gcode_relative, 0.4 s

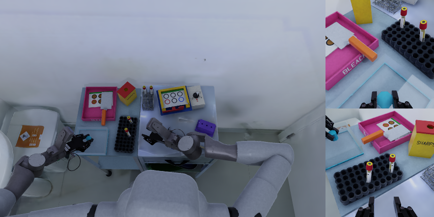R 356 79 114, 40 71 -58, 87 -50 -1, 31. L 337 358 65, 58 -58 -58, -70 -71 0, 24. Camera 30 -1 1134, 40 1 -92, 2 -100 0

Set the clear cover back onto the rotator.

T1 G91 G1 X2.0 Y-47.3 Z-2.3 A0.0 B0.0 C0.1 S31.9
T2 G91 G1 X-3.8 Y0.8 Z25.2 A0.0 B0.0 C0.0 S0.0
